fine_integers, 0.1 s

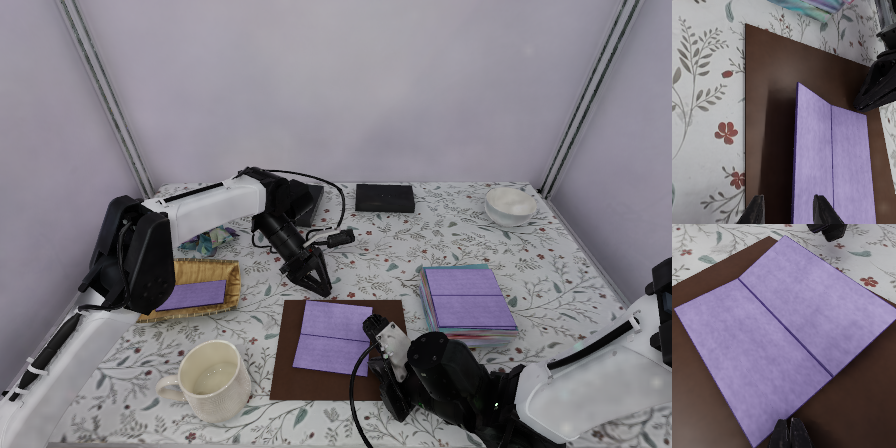R 219 -67 15, 57 60 -56, 72 -69 1, 0. L 356 24 49, -42 -62 -66, -85 3 52, 26. Camera -81 -20 578, 77 4 -64, 4 -100 -1
21868,-6742,1490,-22917,-9847,-12189,0,35553,2447,4861,17473,-14808,1082,2563

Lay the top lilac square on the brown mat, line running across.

21622,-7845,1205,-23316,-9983,-11925,0,34946,1968,4854,17512,-14743,777,2658
